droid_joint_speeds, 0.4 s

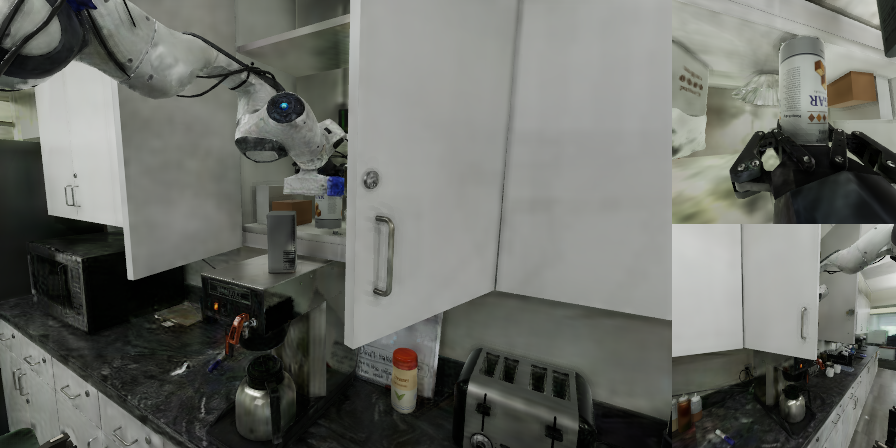R joints -8 18 11 -95 74 160 -86, 820 37 669, 82 38 -44, -42 91 1, 70. Camera 111 -585 688, 76 64 -14, 64 -76 1

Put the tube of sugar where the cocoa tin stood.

[0.13, 0.23, -0.03, 0.29, -0.20, 0.02, 0.19, 0.66]
